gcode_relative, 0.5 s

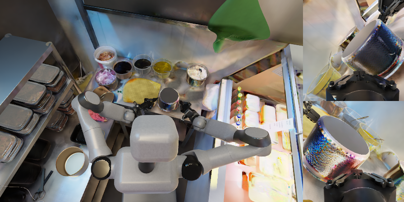R 532 -250 81, 85 31 -42, 52 -63 58, 0. L 558 -81 80, 63 -74 -23, -64 -32 -70, 0. Camera -148 -21 1243, 50 -1 -86, -2 -100 0

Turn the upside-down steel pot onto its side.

T1 G91 G1 X-3.5 Y-0.8 Z15.5 A7.1 B17.3 C2.4 S0.0
T2 G91 G1 X-5.0 Y0.0 Z16.1 A2.2 B18.1 C-0.5 S0.0
